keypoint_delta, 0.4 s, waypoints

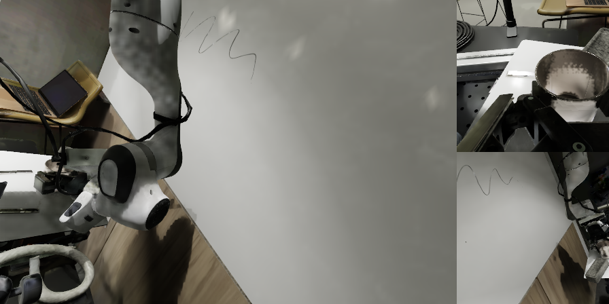R -281 416 451, -84 41 36, 42 5 91, 60. Camera 509, 16 25 96, 84 -54 0

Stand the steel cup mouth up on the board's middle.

R500501500490497479510499523
